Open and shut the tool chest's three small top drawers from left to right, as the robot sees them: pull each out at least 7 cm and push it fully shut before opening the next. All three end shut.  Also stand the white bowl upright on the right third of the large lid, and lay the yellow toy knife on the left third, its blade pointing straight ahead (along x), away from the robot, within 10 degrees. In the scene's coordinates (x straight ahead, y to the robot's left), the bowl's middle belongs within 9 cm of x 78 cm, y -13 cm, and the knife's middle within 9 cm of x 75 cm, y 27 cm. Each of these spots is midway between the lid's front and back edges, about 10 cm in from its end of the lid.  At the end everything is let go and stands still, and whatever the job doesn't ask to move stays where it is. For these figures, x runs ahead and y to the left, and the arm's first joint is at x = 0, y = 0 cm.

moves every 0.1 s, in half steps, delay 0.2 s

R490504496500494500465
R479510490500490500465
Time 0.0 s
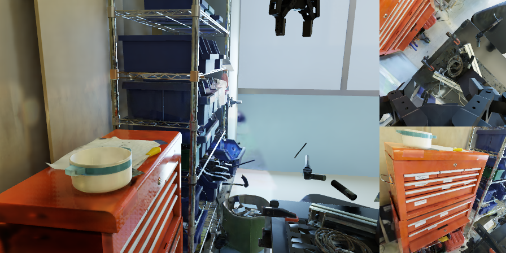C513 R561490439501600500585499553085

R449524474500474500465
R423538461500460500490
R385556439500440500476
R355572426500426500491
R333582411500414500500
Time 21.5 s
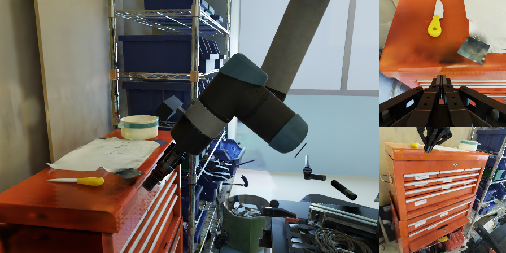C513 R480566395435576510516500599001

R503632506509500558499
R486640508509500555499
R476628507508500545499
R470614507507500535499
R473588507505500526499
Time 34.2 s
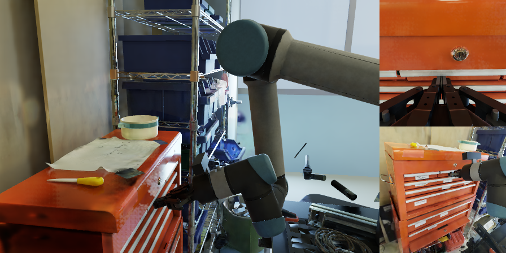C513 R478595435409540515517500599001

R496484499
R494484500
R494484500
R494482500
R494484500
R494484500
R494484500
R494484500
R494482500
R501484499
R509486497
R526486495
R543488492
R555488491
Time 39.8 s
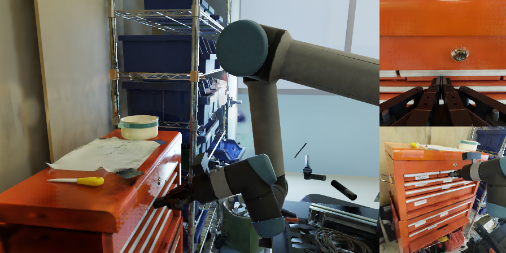C513 R477596436409539515516500599001

R501516499
R514514500
R524512502
R548506515
R568502526
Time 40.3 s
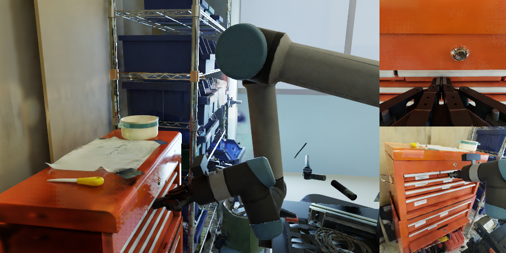C513 R477596436408537515516499599001

R574492559
R575484589
R568480627
R560474656
R548486676
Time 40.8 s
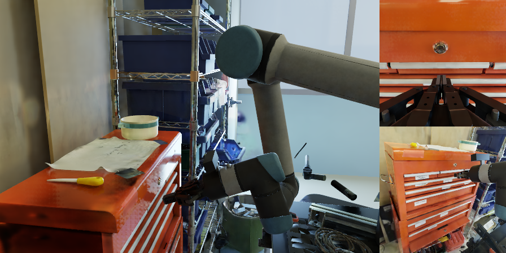C513 R485595442409538515516499599001

R537500687
R526516679
R515526667
R508530643
R505530620
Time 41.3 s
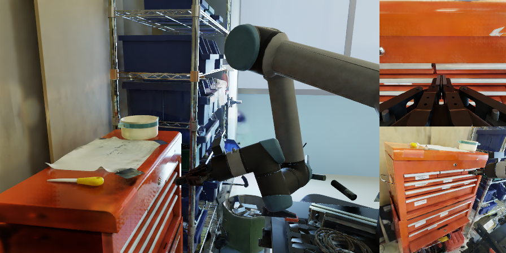C513 R491593468409538515516499599001

R504528591
R505526565
R505522540
R504518521
R506516509
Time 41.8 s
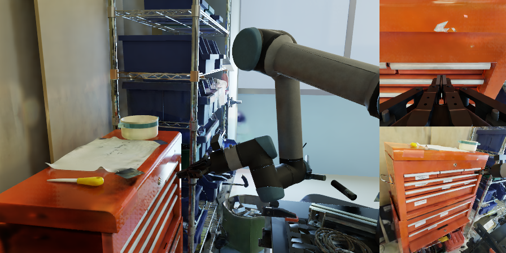C513 R491595486409537515516499599001

R504514501
R504514499
R506514497
R504512496
R503510497
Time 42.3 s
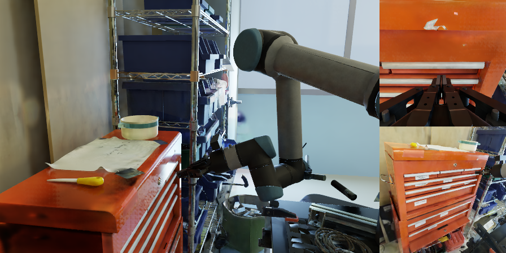C513 R491596488409538515516499599001

R503506497
hold
hold
hold
hold
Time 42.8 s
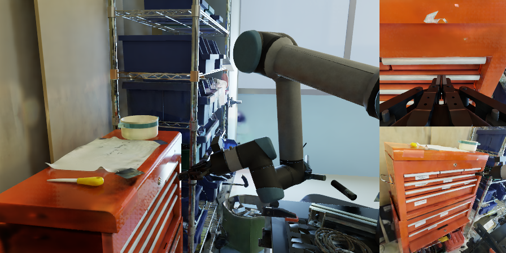C513 R492598487409538515516500599001

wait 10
R484498504
R472500505
R465498507
R459496506
R469490505
R477484503
R487480501
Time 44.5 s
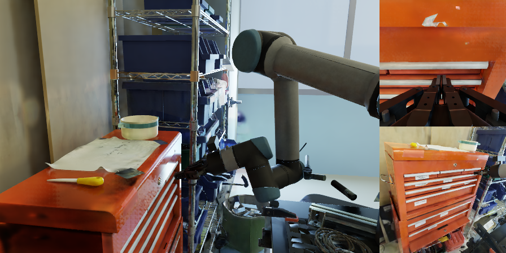C513 R489597488409538515516500599001

R493478501
R497482500
R497486500
R497486500
R494486500
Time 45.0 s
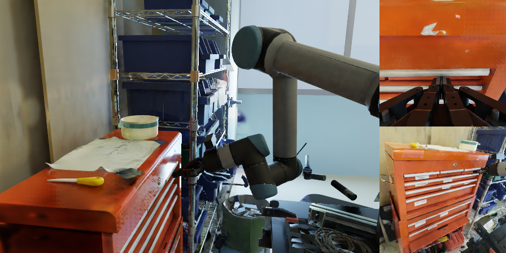C513 R487596488409539515516500599001

R494486500
R494486500
R494486500
R494486500
R494486500
R494486500
R494486500
R494486500
R501488499
R507492499
R526494495
R541496494
R557496489
R567496488
R572498488
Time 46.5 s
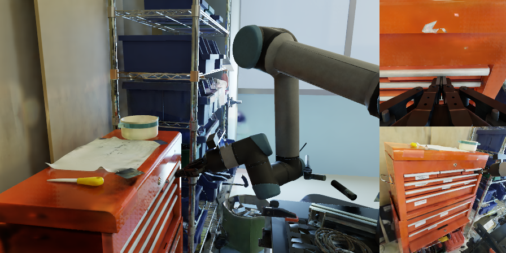C513 R489596488409540515516501599001

R577498487
R574498487
R569498488
R557500489
R545500492
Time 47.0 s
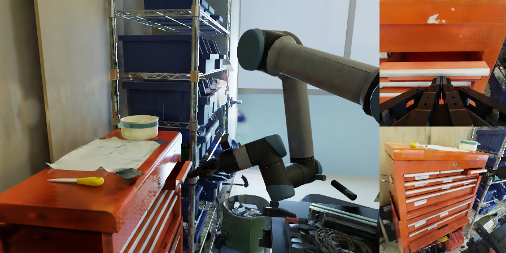C513 R500596486409539515516500599001

R531500495
R518500496
R510500499
R506500500
hold
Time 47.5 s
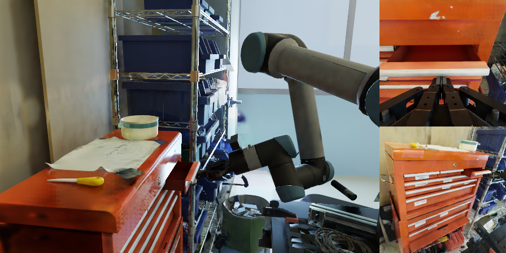C513 R506596485409539515516500599001

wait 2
R493500501
R482500504
R459500506
R439500509
R423498513
R414498514
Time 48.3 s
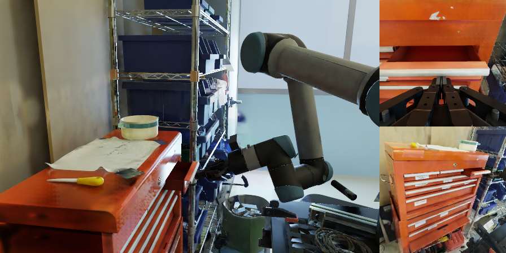C513 R504596485409538515516500599001

R411498514
R411498514
R425498512
R438498510
R459498506
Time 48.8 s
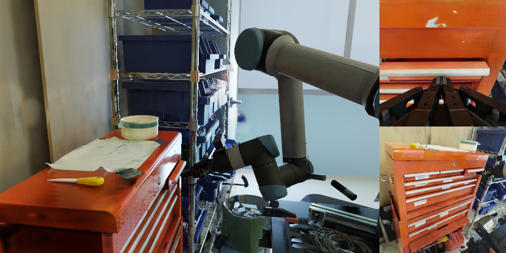C513 R492596487409538515516500599001

R473498504
R484498501
R490498501
R494498500
R496498501
